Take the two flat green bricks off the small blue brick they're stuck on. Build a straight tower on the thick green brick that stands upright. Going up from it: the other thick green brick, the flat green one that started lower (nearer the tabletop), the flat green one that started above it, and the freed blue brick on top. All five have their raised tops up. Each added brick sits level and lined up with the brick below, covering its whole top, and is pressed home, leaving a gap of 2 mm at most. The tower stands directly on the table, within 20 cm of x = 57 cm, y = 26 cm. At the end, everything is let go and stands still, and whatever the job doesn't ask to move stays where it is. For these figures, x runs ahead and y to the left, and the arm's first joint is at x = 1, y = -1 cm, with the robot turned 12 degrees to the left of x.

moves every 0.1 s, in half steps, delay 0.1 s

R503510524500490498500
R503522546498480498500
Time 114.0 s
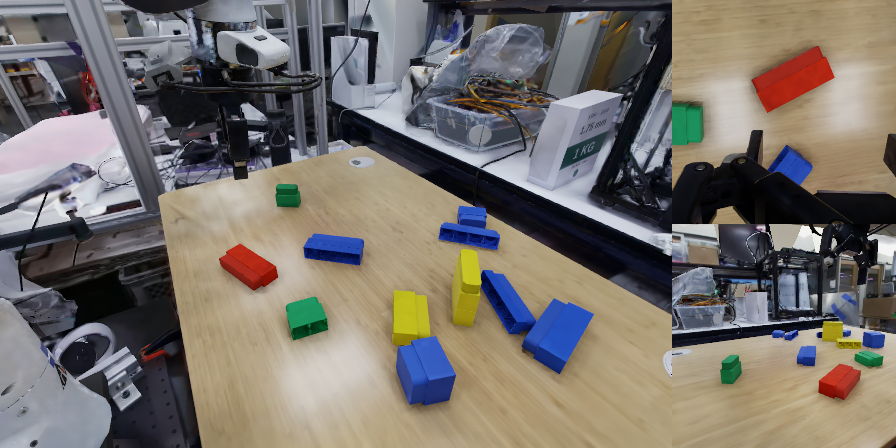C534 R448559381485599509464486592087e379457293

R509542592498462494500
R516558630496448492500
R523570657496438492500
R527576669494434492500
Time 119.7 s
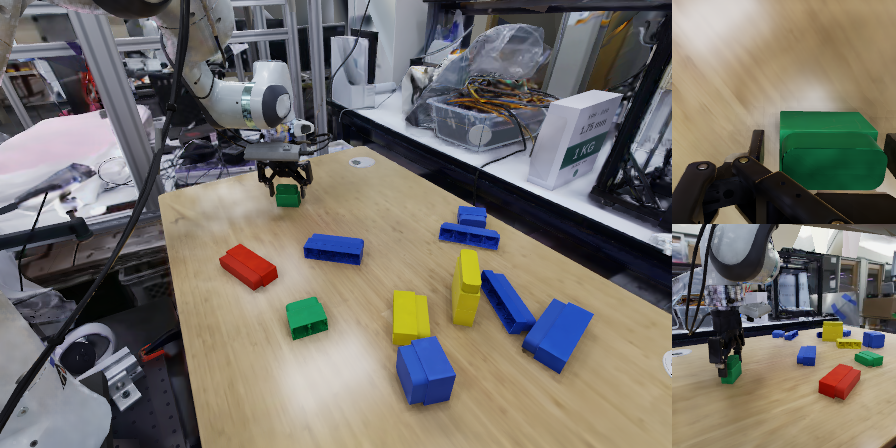C534 R454615454499600500401499516075e427486357

R500496498500500500460
R500498498500500500460
R500500498500500500460
R500500500500500500460
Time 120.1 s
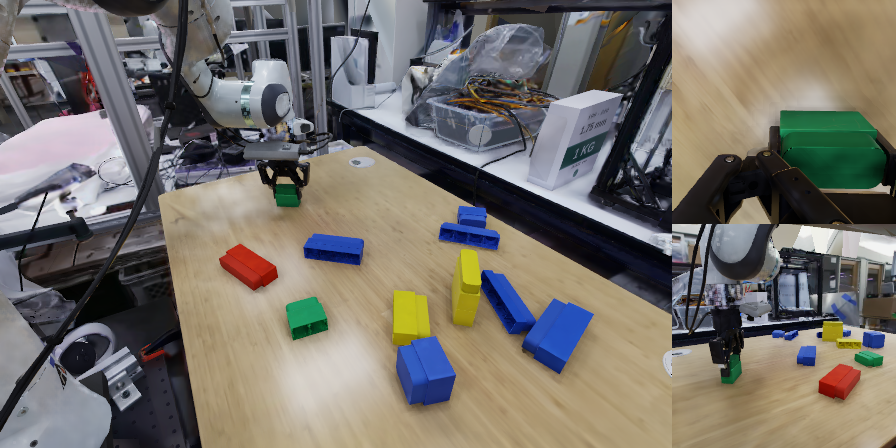C534 R454614454499600500401499516063e427486356

R500500500500500500460
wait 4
R510482496
R516466489
R545460465500480500490
R570460440498460500490
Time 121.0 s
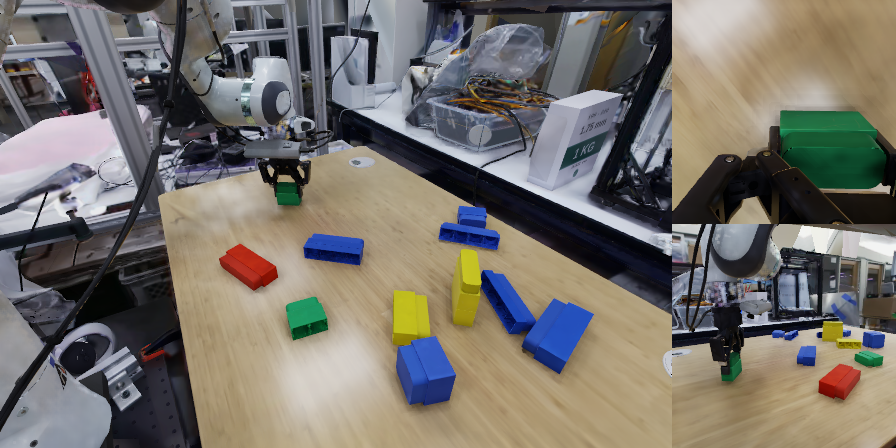C534 R456612454500600501401500516063e428485355

R589472419496444502490
R597482407496436502490
R597490405496432502490
R591496409496430502490
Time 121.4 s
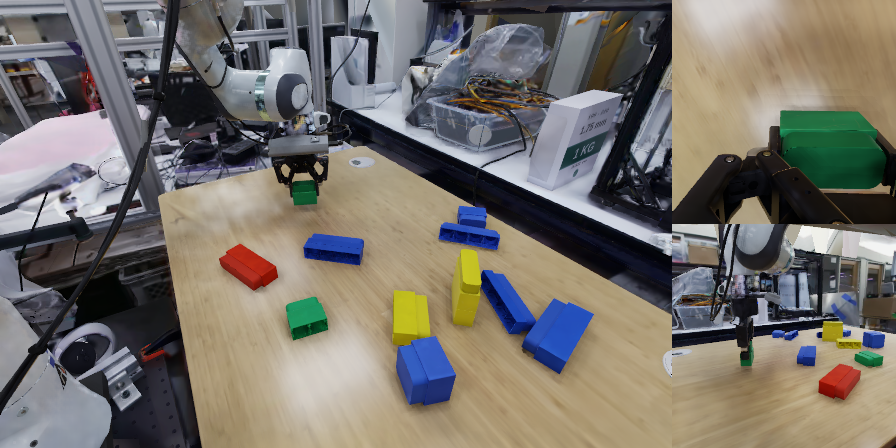C534 R472608442500600500401500488063e432481347

R589498415498430502490
R587502419498430502490
R580506429500436502490
R572510438500440502490
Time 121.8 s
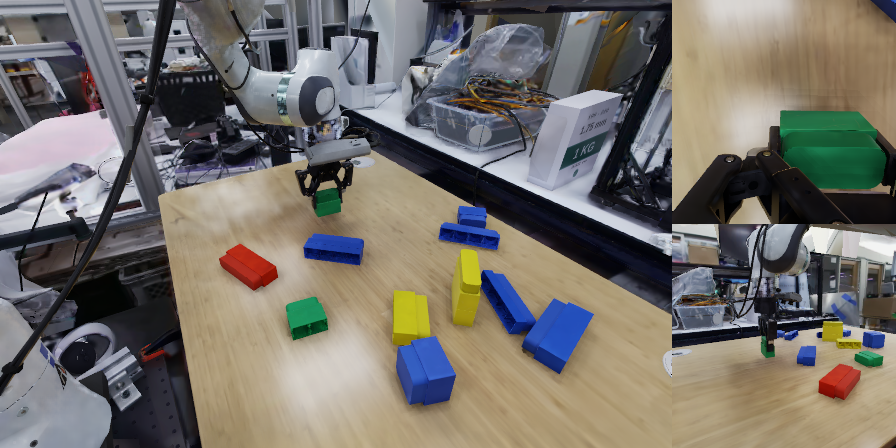C534 R485608430500600499408500461063e437479341

R551522458502458502490
R531532477502472502490
R512534496502482502490
R502534508502488502490
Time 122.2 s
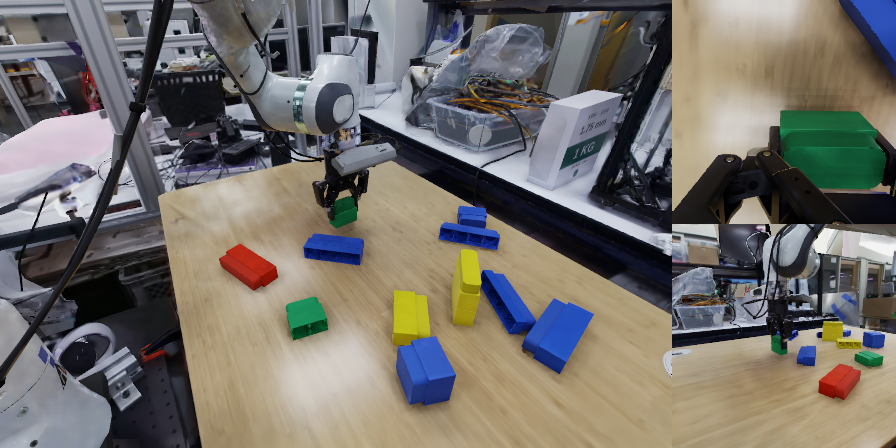C534 R493610421501600498416500445063e440479338

R502528512502490502490
R504524512502492502490
R506522512502494502490
R506522514502494502490
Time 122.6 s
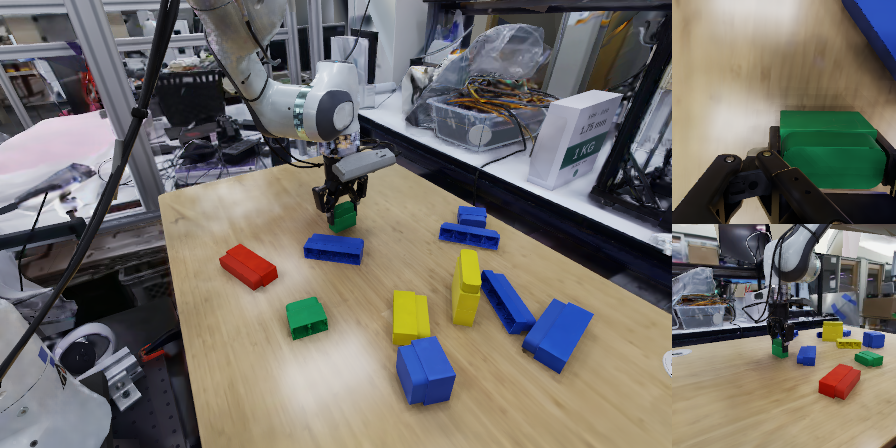C534 R493613421500600498417499444063e441480338

R506520514502494502490
R508516514502494502490
R508514514502494502490
R510512514502494500490
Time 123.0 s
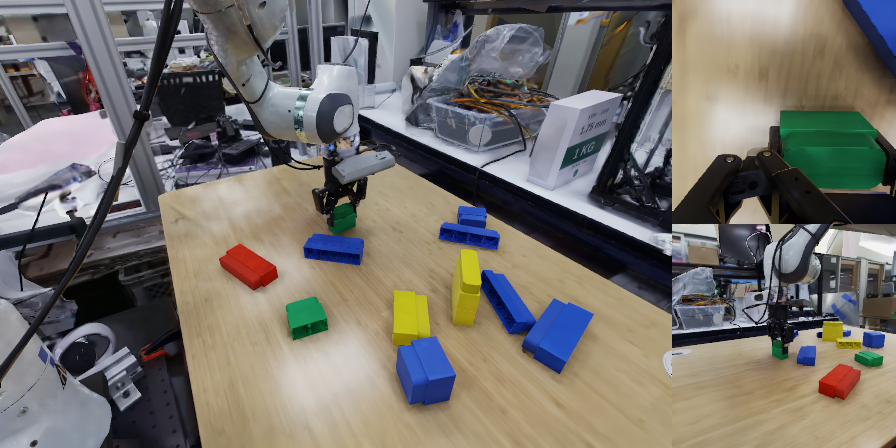C534 R492614421500600498417499444063e442481338

R510512512
R510508510
R508506508
R504506506
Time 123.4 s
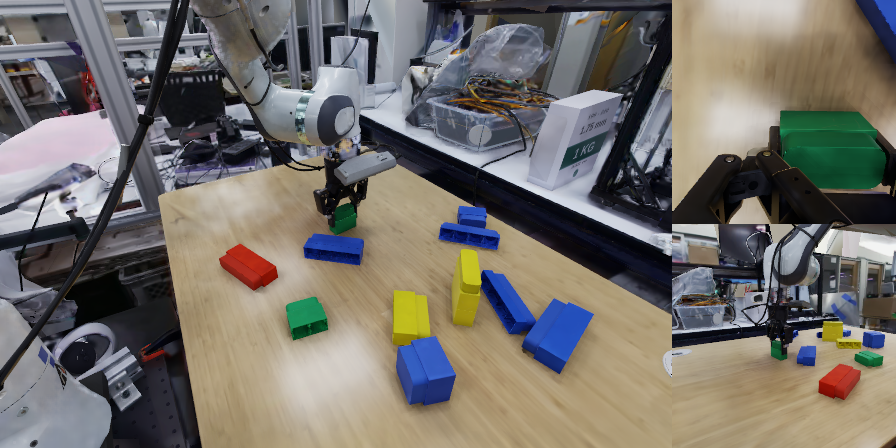C534 R493614422500600499419500442063e442482339

R502506502
R500506500
R498506498
R498506498
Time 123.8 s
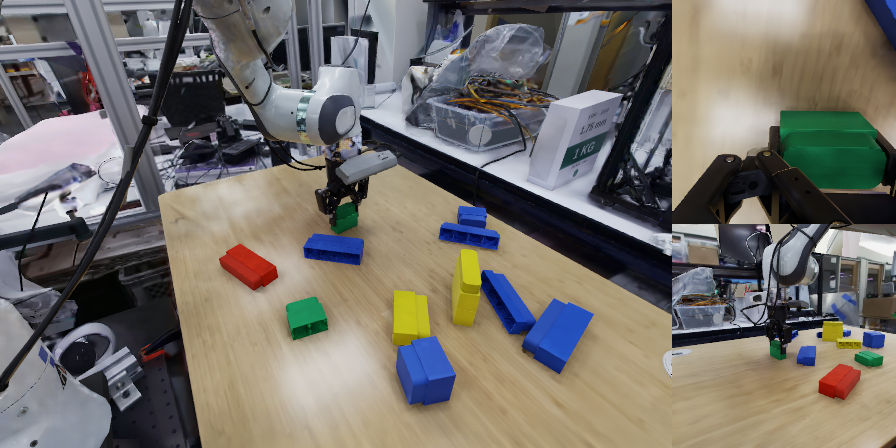C534 R494614423501600499419500441063e442482339

R498506498
R498506498
R498506498
R498506498
R498506498
R498506498
R498502498500500502524
R500498500500500502524
R498498500500502502524
R498496500500502502518
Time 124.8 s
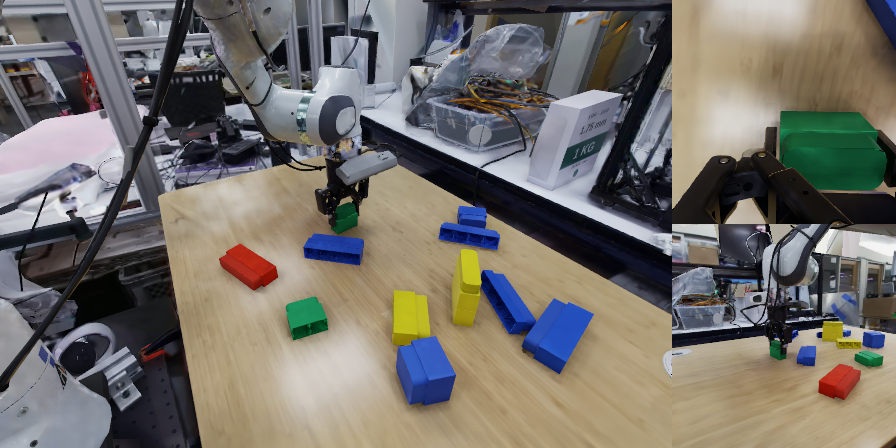C534 R494615423500600499419500441077e443482339

R498466500500502502510
R498438500
R494392490
R485352474
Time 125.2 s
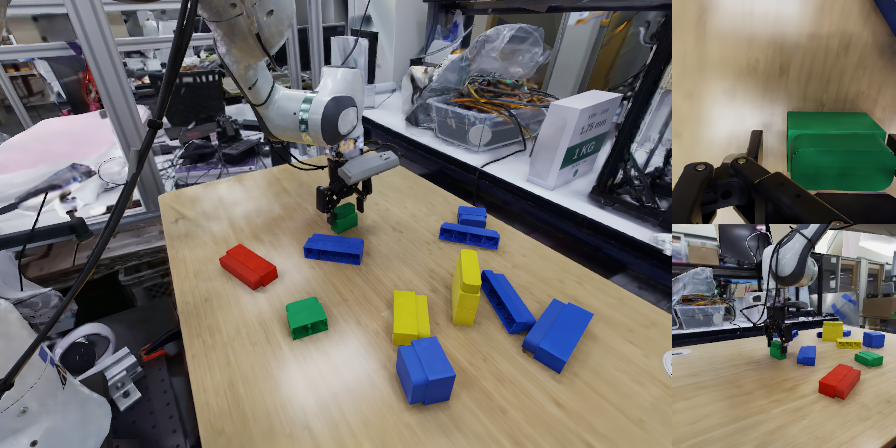C534 R496613424500600500419500441087e441481339

R472354447494502498500
R463372419490506494500
R453404397486508492500
R449438406486508496500
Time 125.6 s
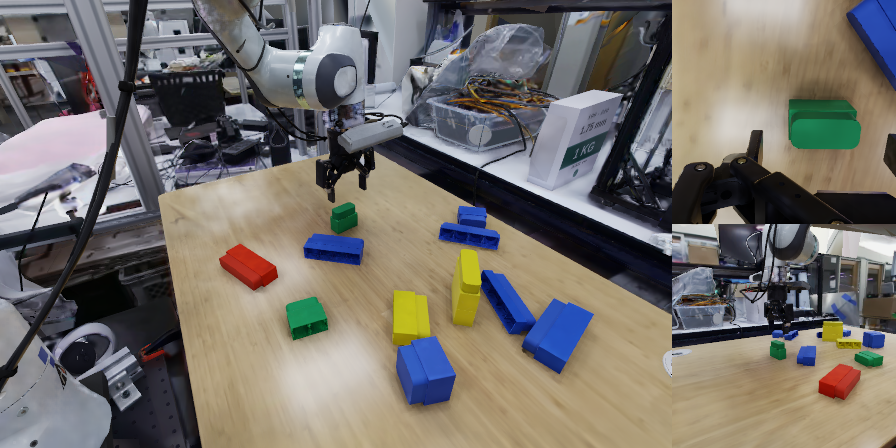C534 R496595420503600498419501442087e435474334

R449462396482512493500
R448476388480516491500
R450482376475518485500
R458482389477516485500
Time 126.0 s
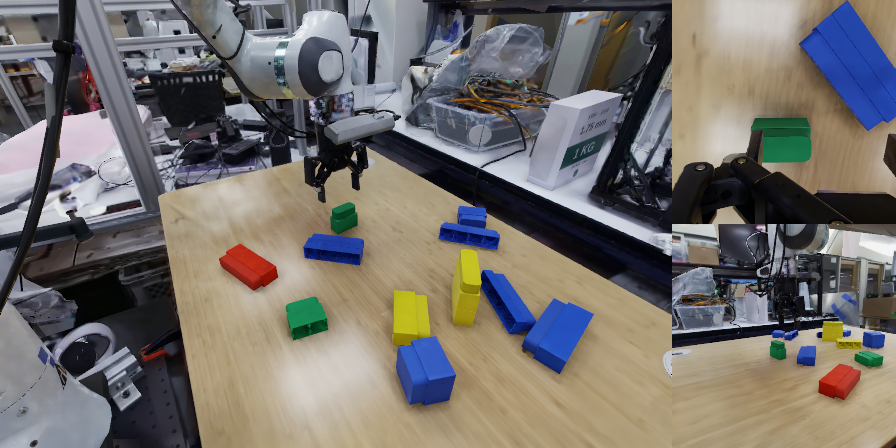C534 R491593411505599491417499444087e429468330

R458484387475518483500
R458488385475518483500
R458492379471520481500
R463490395477516483500
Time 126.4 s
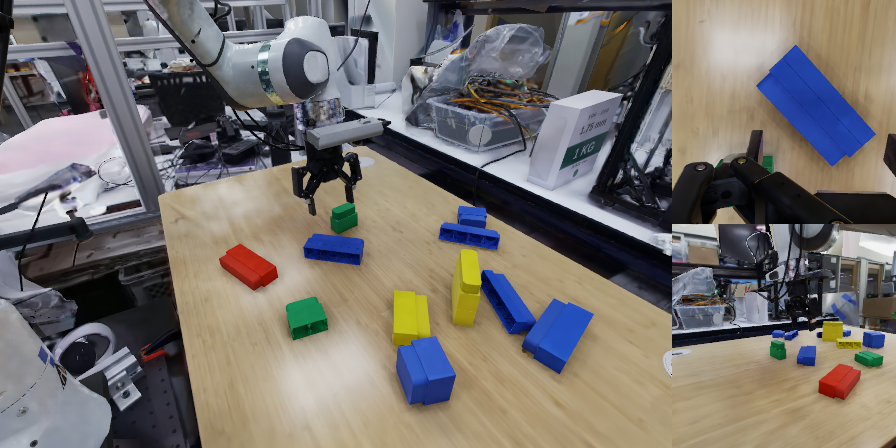C534 R488594398509598480414498449087e424465328

R463490393475516483500
R462492387475518481500
R460494379471518481500
R465492395477516483500
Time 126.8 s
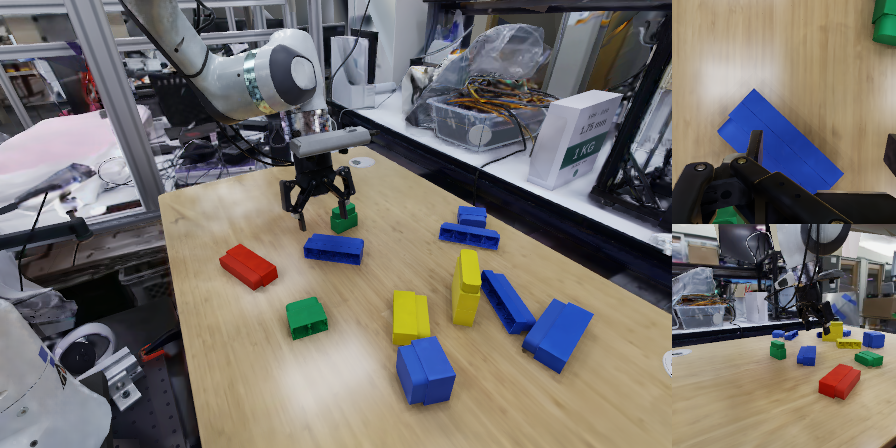C534 R484596386513594469411497454087e421463326

R465492395477516483500
R466492391475516481500
R464494385471518481500
R469494399475514483500
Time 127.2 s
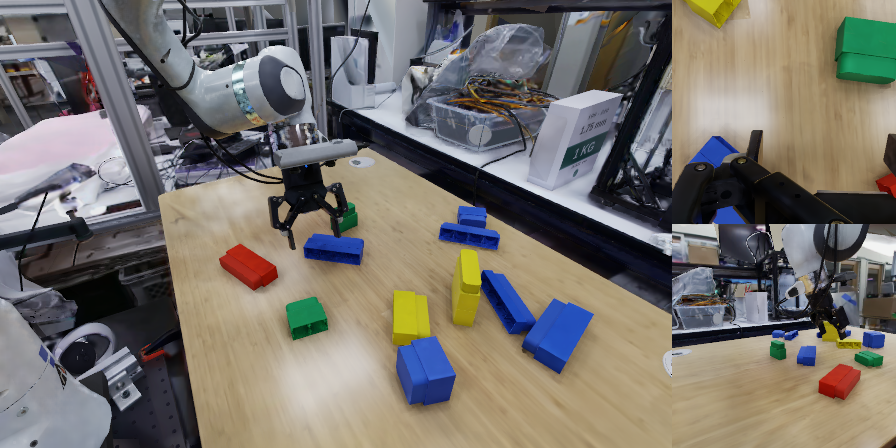C534 R480599372515588456408496460087e419462326

R471494409479514483500
R475494417481512483500
R479492423481512485500
R480490431483510485500
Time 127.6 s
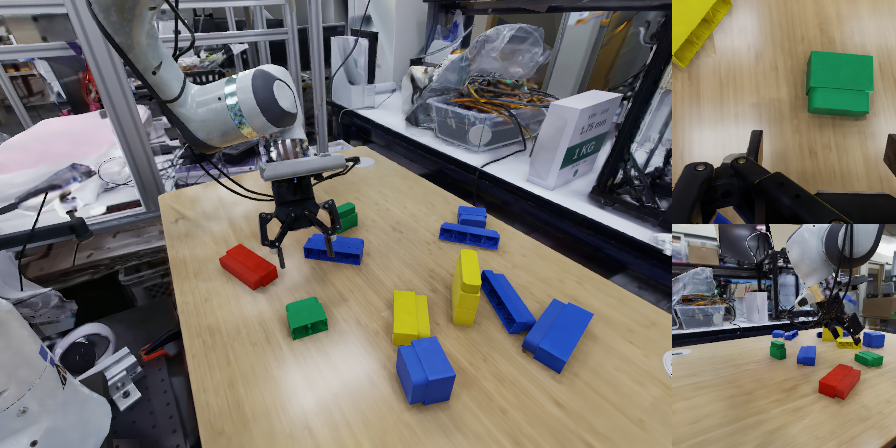C534 R477602363517583447407496465087e419462326

R484490438486510486500
R486488452490508488500
R489492458494506490500
R493494464494506490500
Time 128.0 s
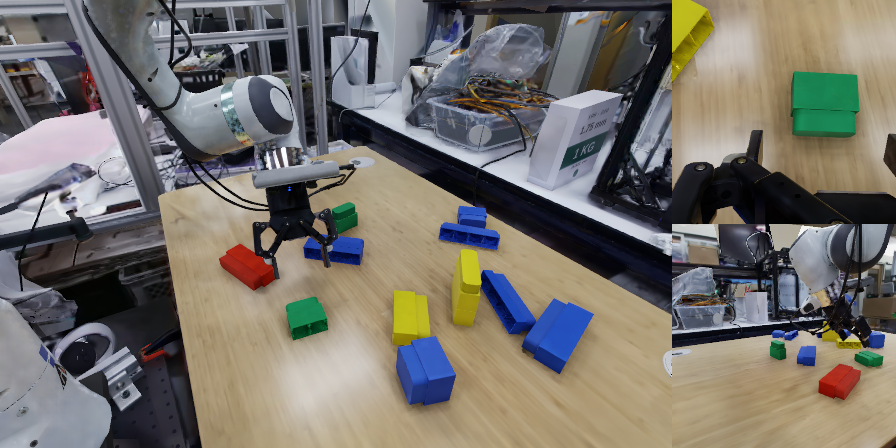C534 R475603358517581444406496467087e419462326

R493498464496504490500
R493502464496504490500
R493504466496504490500
R493504470498504492500
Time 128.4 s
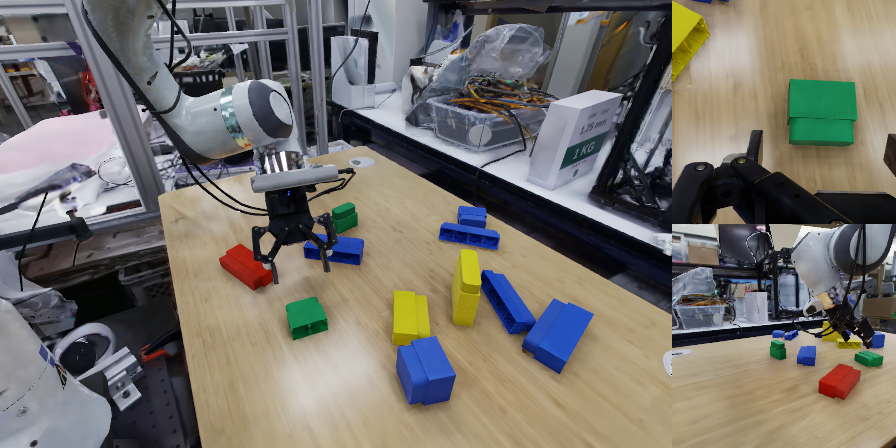C534 R475604356517580442406497467087e419462326

R493502476500504492500
R493498480500504492500
R493496482500504492500
R493494482500504492500
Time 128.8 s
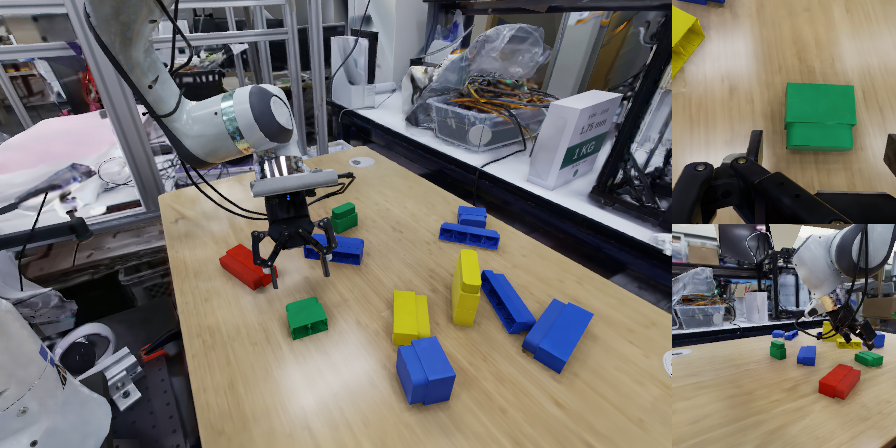C534 R475605355517579442406496467087e420463326

R493494482500504492500
R493492484500502492500
R496490488
R498488494
